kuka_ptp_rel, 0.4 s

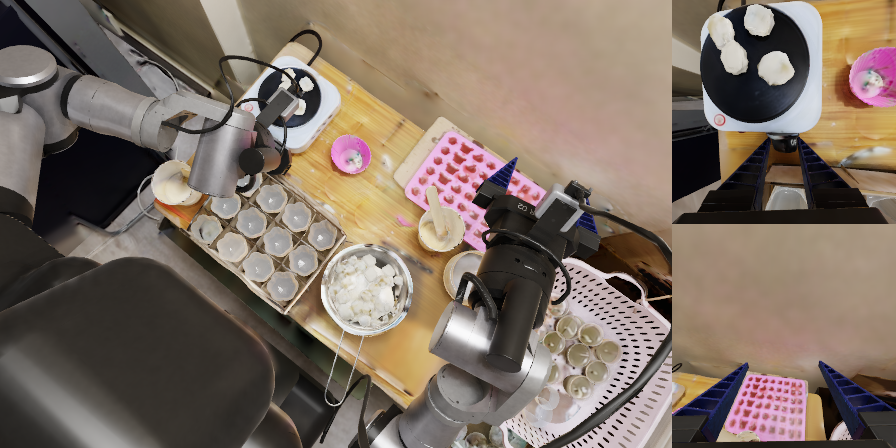R joints -24 -15 -8 -129 -18 72 -87, 532 -216 264, 94 16 -30, 17 -99 0, 103. L joints -49 56 -56 -121 40 89 19, 375 198 39, 38 11 -92, 1 -99 -12, 41. Camera 194 -99 935, 15 12 -98, 61 -79 0

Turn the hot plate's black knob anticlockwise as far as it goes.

L: PTP_REL {A1 10.66, A2 10.98, A3 8.02, A4 -0.48, A5 8.85, A6 -22.79, A7 5.87}
L: GRIP(36.6)
